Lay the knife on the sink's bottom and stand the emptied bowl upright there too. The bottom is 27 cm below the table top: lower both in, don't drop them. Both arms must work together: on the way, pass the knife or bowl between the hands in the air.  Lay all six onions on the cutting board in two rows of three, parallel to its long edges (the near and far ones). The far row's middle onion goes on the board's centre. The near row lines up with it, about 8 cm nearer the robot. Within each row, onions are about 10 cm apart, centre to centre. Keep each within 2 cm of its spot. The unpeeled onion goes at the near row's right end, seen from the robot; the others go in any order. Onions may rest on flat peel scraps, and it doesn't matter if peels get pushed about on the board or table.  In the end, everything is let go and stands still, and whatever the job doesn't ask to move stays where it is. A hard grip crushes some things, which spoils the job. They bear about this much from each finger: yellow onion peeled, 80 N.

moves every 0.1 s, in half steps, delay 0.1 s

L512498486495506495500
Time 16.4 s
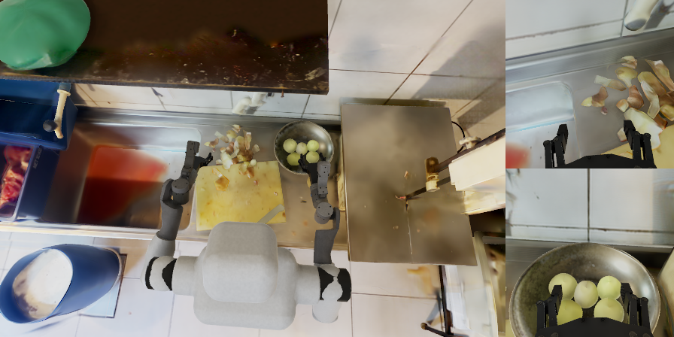C572 R564783356493524597600499507073e567777212 L448790361513559580598503482073e415779239

L523498470490510491500
L543494440483520483500
L563492414473530472500e443472487
L569488401468534469494e404448494
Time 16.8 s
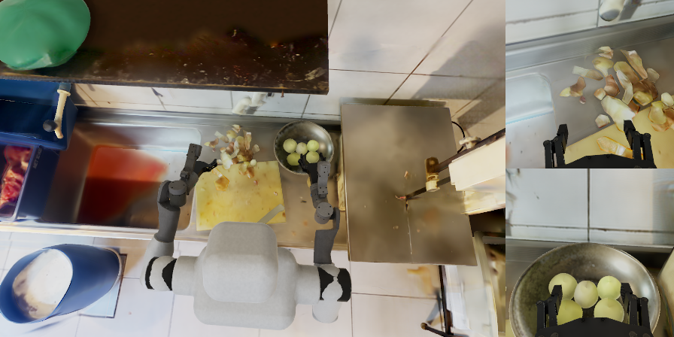C572 R564783356493524597600499507073e567777212 L459789350534565569594485468073e411776238

L569490391467538471494e396436499
L576492386465540471493e413438500
L571494393467538473500
L574500396470536481495
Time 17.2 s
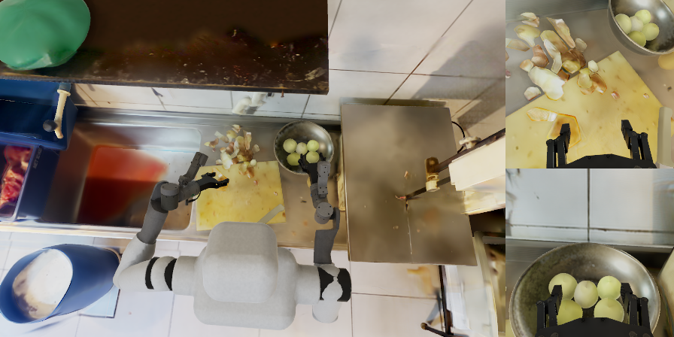C572 R564783356493524597600499507073e567777212 L473786330561567542578459453065e397767239

L578506396472536489500e459462531
L584510399480538503500e468468562
L585514403489538516500
L585520413500536536500
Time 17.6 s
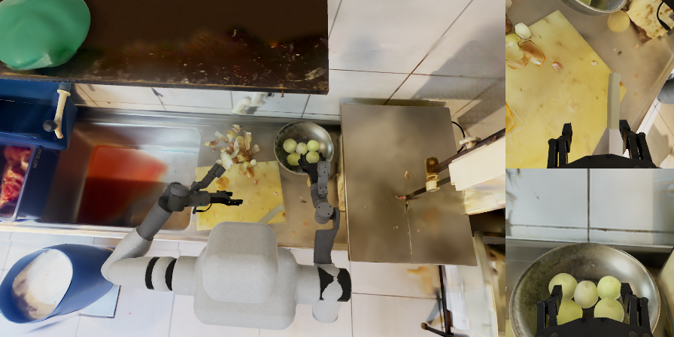C572 R564783356493524597600499507073e567777212 L489788309571569513563446444062e391761248

L583524425511534553500e544478687
L577530436519532566500e587460727
L569536440526534573500e628376777
L558546448526532573500e670298778
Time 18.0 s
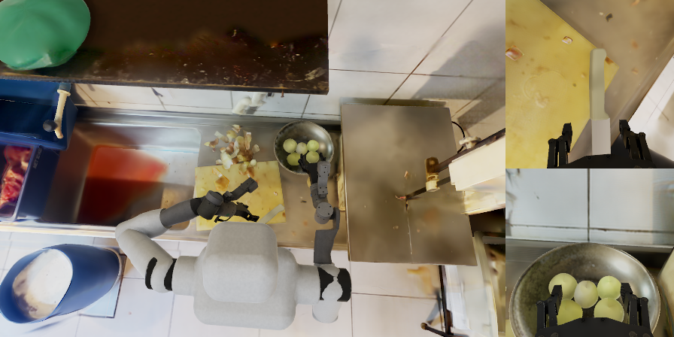C572 R564783356493524597600499507073e567777212 L505792295550586504564466431062e401756277

L542560461531530576500e718270737
L514570489529520562500e683312658
L493570517525512542500e623370583
L488536526515504518500
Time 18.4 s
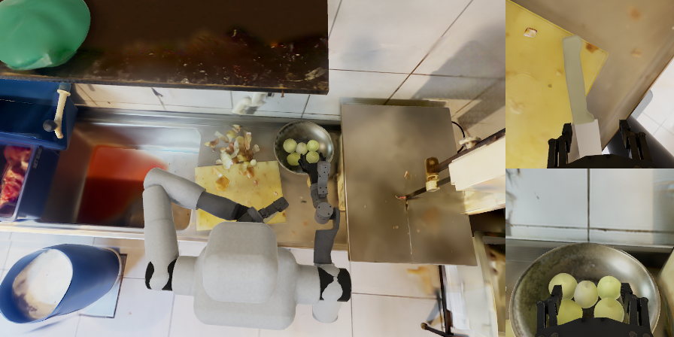C572 R564783356493524597600499507073e567777212 L514801287521597509560494420062e427732310

L495508507
L500500502
hold
hold
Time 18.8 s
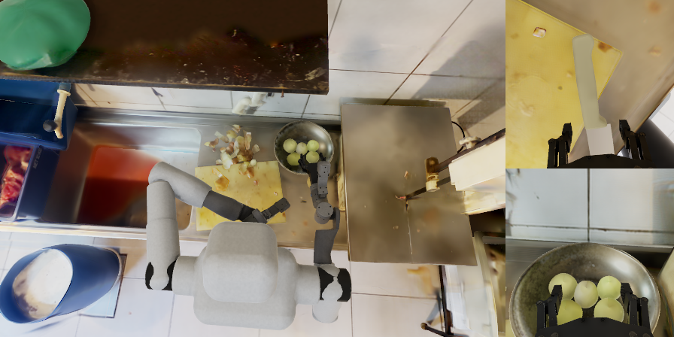C572 R564783356493524597600499507073e567777212 L513803289516598512559500419062e432727312

L505522503
L507542507
L507554505e514502502
L507554505e519498503
L504544510
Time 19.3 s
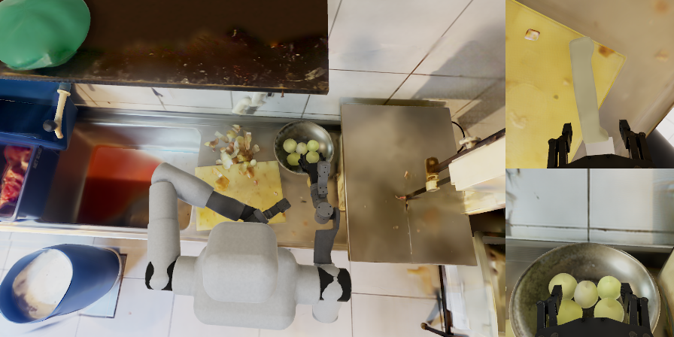C572 R564783356493524597600499507073e567777212 L515811290517598512559500419062e434728312

L503536504
L502520500498498500460
L502508498498498500460
L502502500500498500460
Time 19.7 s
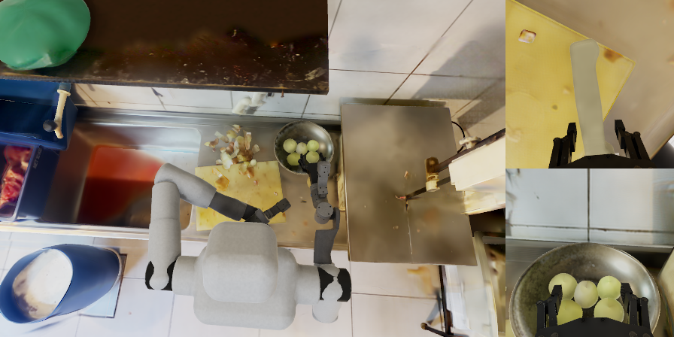C572 R564783356493524597600499507073e567777212 L516817292516598513560501420038e435729312

L502502498500500500463
L500502498500500500463
L500502498500500500463
hold
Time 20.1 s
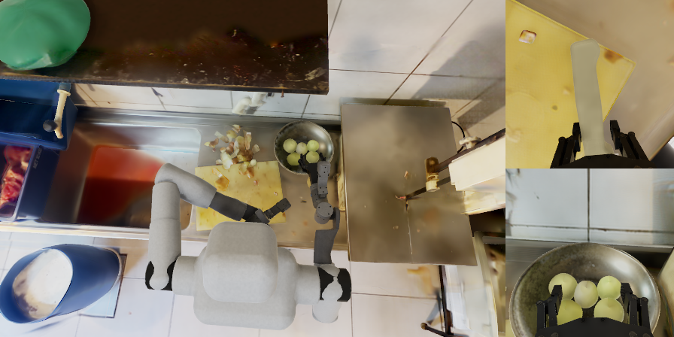C572 R564783356493524597600499507073e567777212 L516817292516598513560501420038e436729312

Le500492502
Le500492502
hold
hold
hold
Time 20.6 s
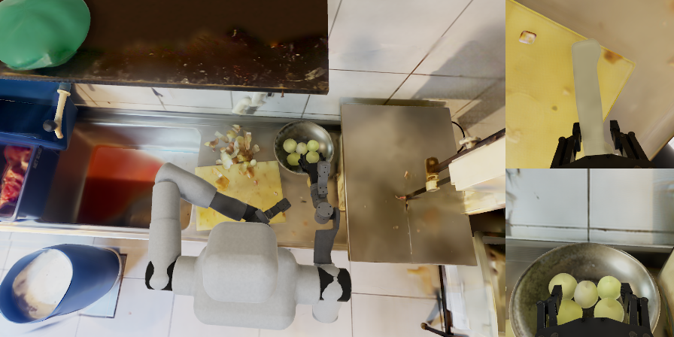C572 R564783356493524597600499507073e567777212 L516817292516598513560501420038e436728313

L497494519
L494486539
L492470586
L494458619
L487450642
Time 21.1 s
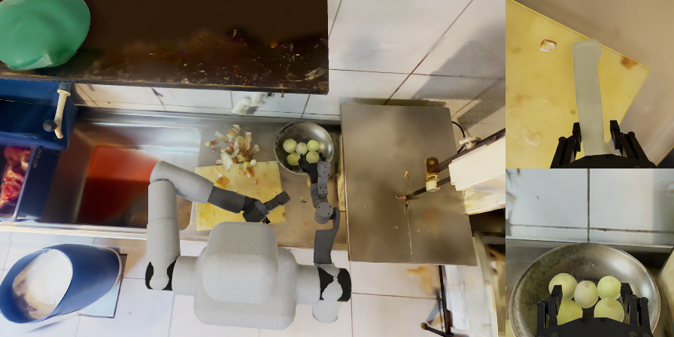C572 R564783356493524597600499507073e567777212 L514814301516598511559500419038e432725313

Re514498500 L481450641504498497490
Re516496499 L460452638507504493490e435488485
L441456630510508488490e417498475
L417466607510510486490
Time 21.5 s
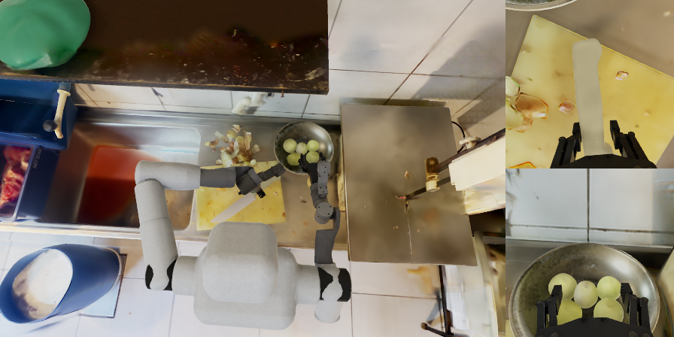C572 R564783356493524597600499507073e569776212 L508805328519597514555501417038e421719311

L400470594511514484490
L387476576513518482490
L379482563515520479490
L373482552517522479490e398462414
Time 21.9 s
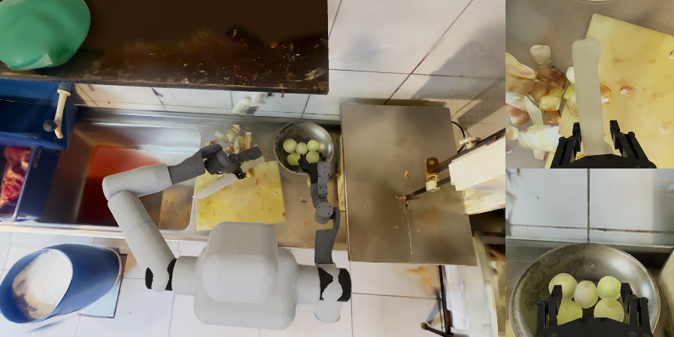C572 R564783356493524597600499507073e569776212 L489801346533592519544503410038e400718300

L366482549517520481490
L366478547515516481490
L364474549515510483490
L364466549516502485490
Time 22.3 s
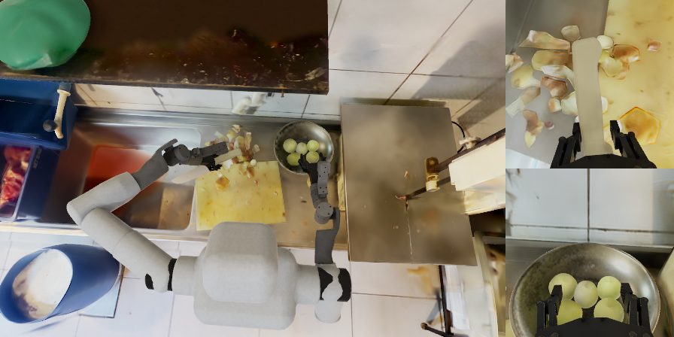C572 R564783356493524597600499507073e569776212 L463798354549584522530507405038e383712283

L368460546514498487490
L368452545512492490490
L369446542512486490490e477508447
L371438540511478492490e479508447
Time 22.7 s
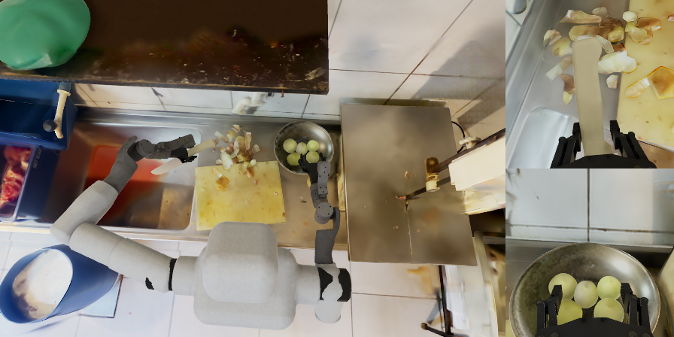C572 R564783356493524597600499507073e569776212 L437791362556578530533513406038e377712270

L374434537509472492490
L373444531506466497490
L367454528502460500490
L398520511492458503490
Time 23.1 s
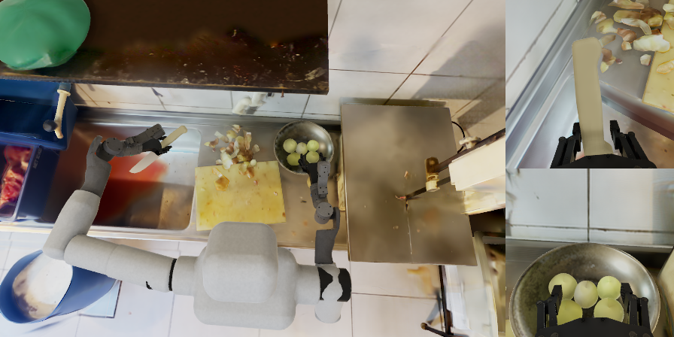C572 R564783356493524597600499507073e569776212 L411781368550575544552514416038e373712262

Re510498500 L428578496485460509490
Re510498500 L476624476477472510490
L508632474479482510490
L528634473479490510490
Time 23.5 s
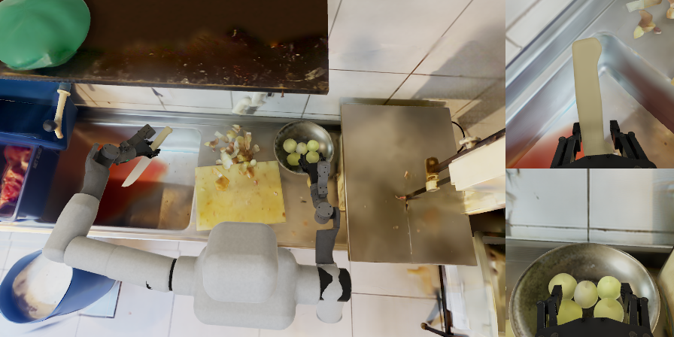C572 R564783356493524597600499507073e570776212 L399797367533582547571510431038e374714262

L533634468479492510490
L534632472481492509490e522548547
L535634470479492508490e528558548
L538634473481492507490
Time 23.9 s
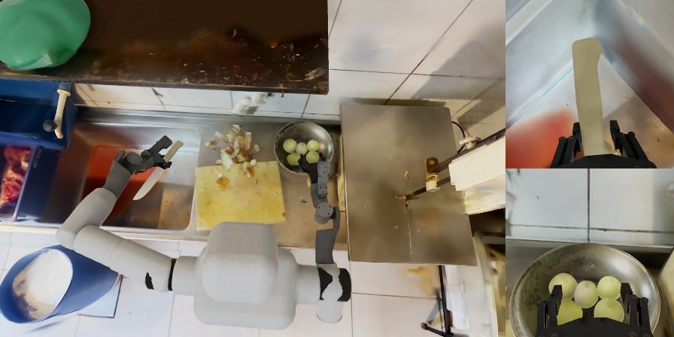C572 R564783356493524597600499507073e570776212 L405828361523591535576505435038e379722273

L536632474481492507490
L533624476483494507490
L529616477485494507490
L522590484489496506490
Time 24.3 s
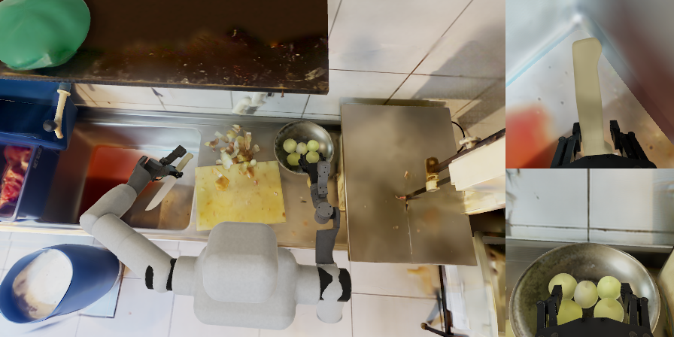C572 R564783356493524597600499507073e570776212 L411853355517595525579502439038e387733282

L516570489491496506490
R501514480502504500500 L512556496494496503490
R501526457506508501500 L513552496494498503490e534544510
R501554421508514501500 L512552496494498503490e536544508
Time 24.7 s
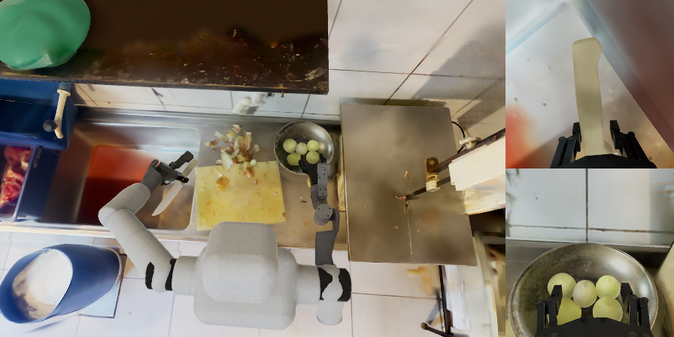C572 R564784354495522597600499505073e569774208 L414865353513597520580501440038e394741287

R505570396510518500500 L515552495
R510586377501514504500 L510550498498498500490
R517584373492510503500e505428410 L508550499496498501490
R537566394472498503500e547428429 L505552503
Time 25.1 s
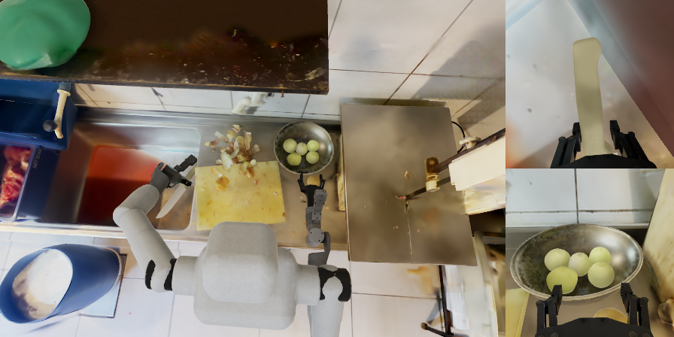C572 R566795334505516599600500495073e564765191 L416876352512598517581500442038e403750288

R543550418456484503500 L503554504
R536522472474488500500 L496544503
R516522511492496499500 L498536502
R501516520 L497518505502498502518
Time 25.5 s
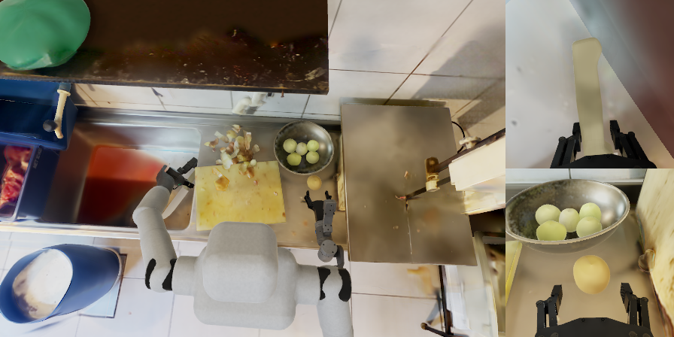C572 R573805322499535594600502500073e572756183 L416885351512598516581499442038e414758290

R500504510 L499506504502498502518
L499498504500500500516
L501496506
L503496506
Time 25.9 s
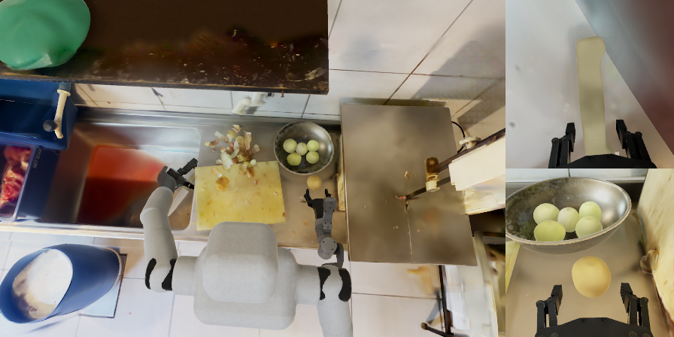C572 R573806324499535593600502500072e573758185 L416887351511598516582500442054e418761290

L503498506
L501498504
L501498504
hold
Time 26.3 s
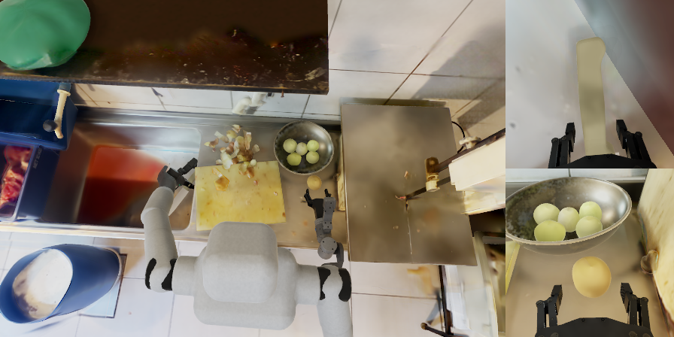C572 R573806324499536593600502501072e573758185 L416887352511598516582500442054e419761290

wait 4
R499516518
R498532537
R498536547
R498534549
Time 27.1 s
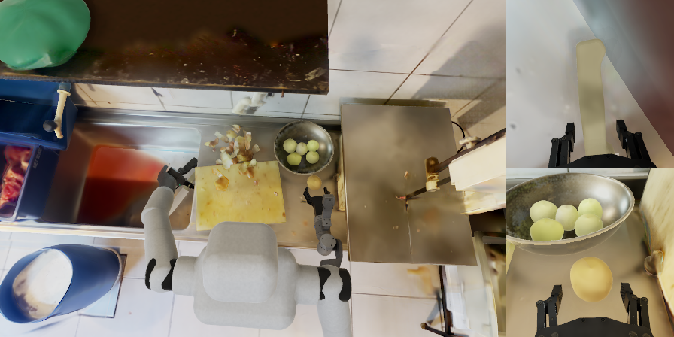C572 R573810328499536593600502501072e573762189 L416887352512598516582500442054e419761290

R499530541
R497524533
R499512518502500500460
R497502509502500500460
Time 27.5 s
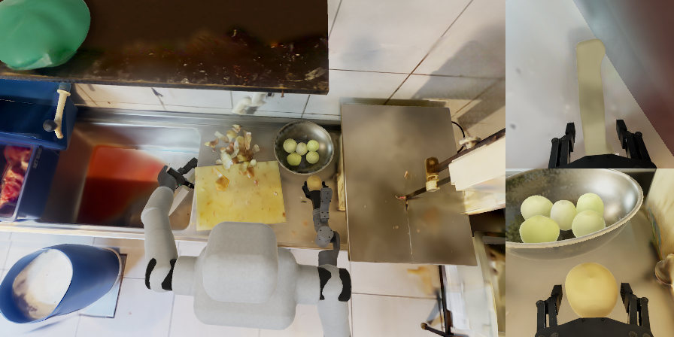C572 R573816336499536593600502501061e573767196 L416887352512598516582500442054e419761290

R498500500500500500460
R498500500500500500460
R498500500500500500460
hold
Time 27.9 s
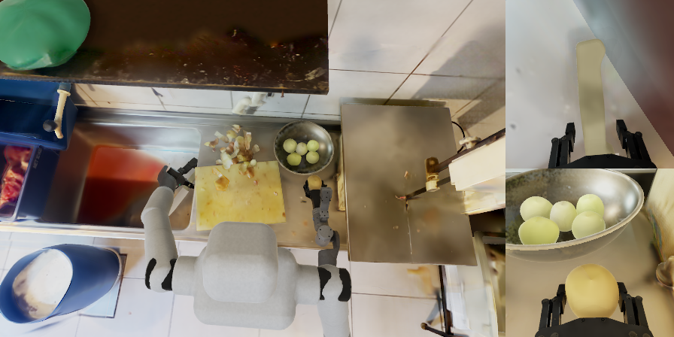C572 R573816336499535593600502501061e574767197 L416887352512598516582500442054e417759290

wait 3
R484478489497490496490 L498472498
R470456477497482492490 L497444494
R433456452504462489490 L499400496503502493500
R402472433510444488490 L511374494506504487500
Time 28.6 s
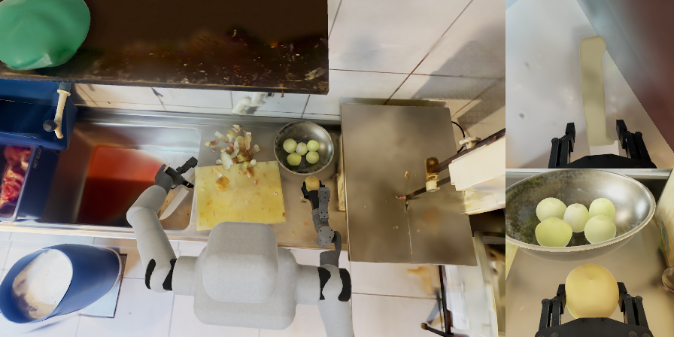C572 R565810332487535593599498515061e578763193 L416877351512598516581500442054e404750288

R384486424507446493490 L510356498507504483507
R381484429506456497490 L514356498509506480507
R375472434500464502490 L514356500511508480509
R376466438495472505490 L512356498511508480505e438438433
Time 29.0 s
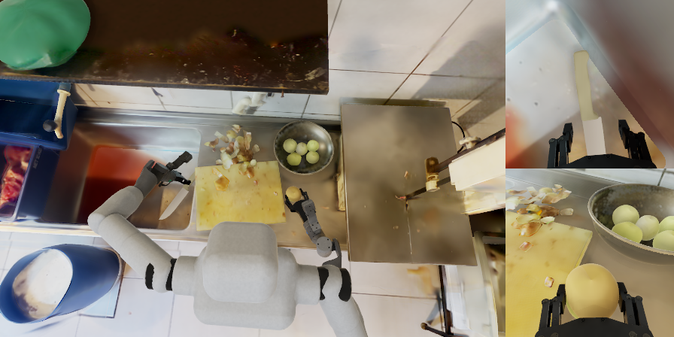C572 R544807319461533586590493544061e585756189 L417853350523595520579494439061e387735280

R382464447493478507490 L523358504511506480507e453450435
R388468452493480507490 L532360509511504480505
R413484462495484507490 L555370513511504484507
R432498469495488507490 L568376521512502488500
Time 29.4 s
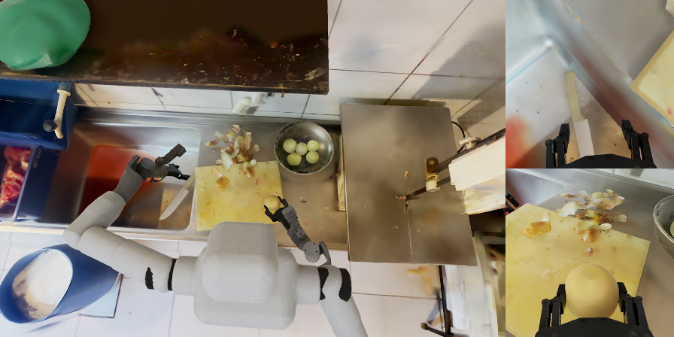C572 R522802309447535577582499557061e585753187 L422825350537589525575488435069e377725269

R461526482496494503490 L591394525513502492500
R479546493 L601406532515500493500
R494548499 L619426533514500498500
R498540500 L626438536512498500500
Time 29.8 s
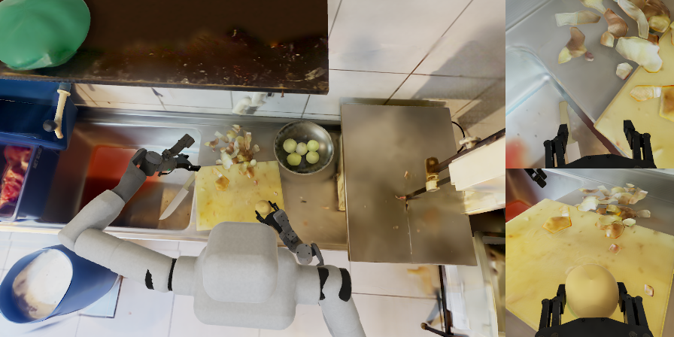C572 R514807305443536574580502561061e583755187 L440806356541585534575490435072e377722269

R500520502500500502514 L635450530510498500500
R502508502500500500512 L636456526511498502500e548548567
R502500502500500500511 L641466517509500503500e561554571
L645476508506500499500
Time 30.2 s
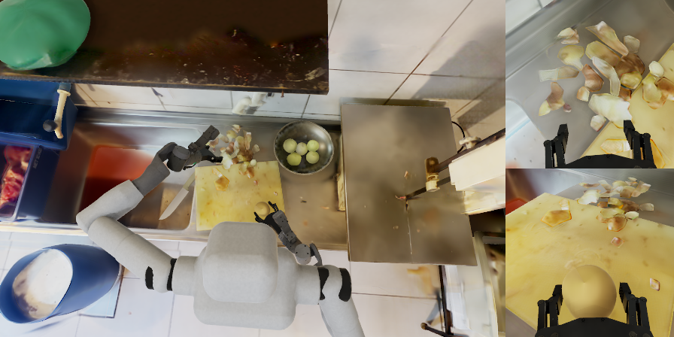C572 R514811305443536574579502561070e582757188 L465796363538583541577496437072e385729281

L644484502504500501500
L644490498504500501500
L642496490502502502500
L642502486502502502500
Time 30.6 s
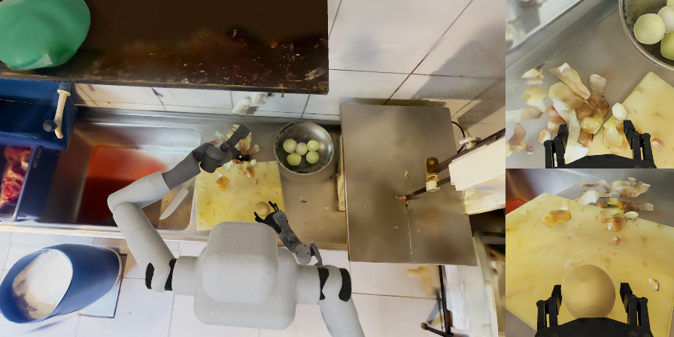C572 R514811305443536574580502561072e582757188 L494793364536582545578500437072e402737295

L641508482500502502500
L640510477500500502500
L638514479501500504500
L640518477
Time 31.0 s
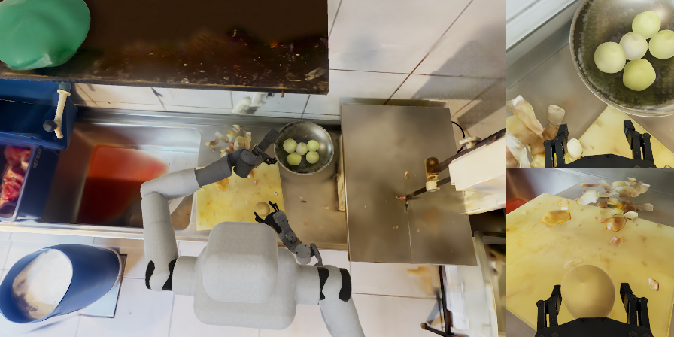C572 R514811305443536574580502561072e582757188 L525795360535582546578502437072e427743305

L623520483
L606522488500500502500
L561530500
L529534505
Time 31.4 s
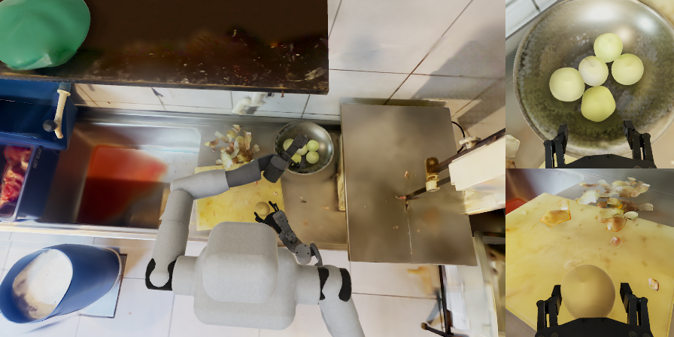C572 R514811305443536574580502561072e582757188 L547799358535582546577503437072e446744307

L504526510
L502512500
hold
hold
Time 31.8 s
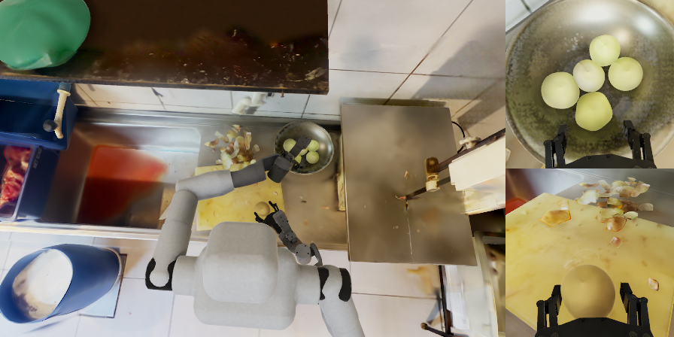C572 R514811305443536574580502561072e583757188 L547802359534582546578503437072e450745307

hold
L505524507
L509546517
L509558519
L510556521
L509548517
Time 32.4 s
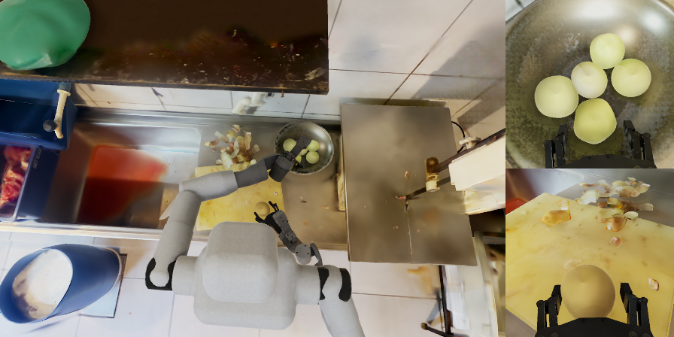C572 R514811305443536574580502561072e583757188 L550811363534582546578503437072e454745306

L506540513
L503522506498500502460
L498510500498500502460
L498502500500500500460
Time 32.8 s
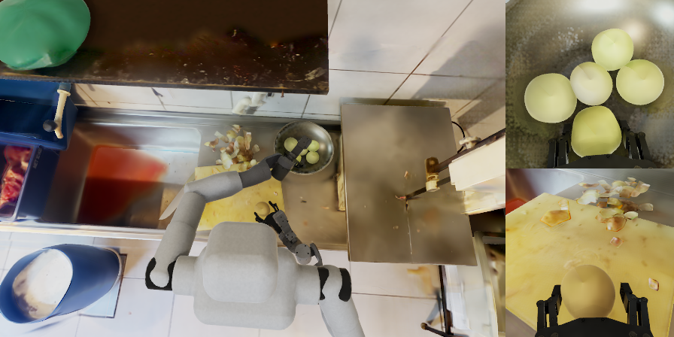C572 R514811305443536574580502561072e583757188 L551816364533583546578503437060e457746305

L498502500500500500460
L500502498500500500460
L500502498500500500460
hold
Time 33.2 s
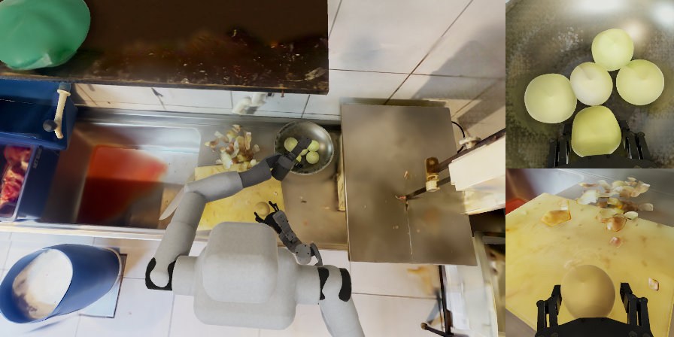C572 R514811305443536574580502561072e583756188 L551816364534582546578503437060e457746305

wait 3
R508480488 L495476495498502498490
R518458477 L490452489497506496490
R552446481517506491500 L483410483499514494490
R580444491534514482500 L478380475501522494490
